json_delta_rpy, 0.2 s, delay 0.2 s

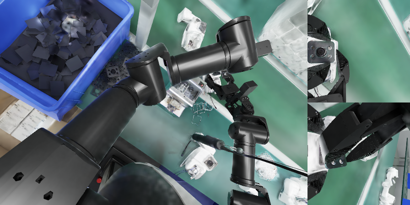R 605 -37 81, 58 67 -47, 76 -65 0, 77. L 610 -48 133, 38 -34 -86, -67 -75 0, 49. Camera 162 200 752, 18 -11 -98, 57 -80 20

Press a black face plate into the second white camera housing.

{"right": {"grip": 0.38}, "left": {"position": {"x": 0.2, "y": 1.1, "z": -3.9}, "grip": 0.46}}
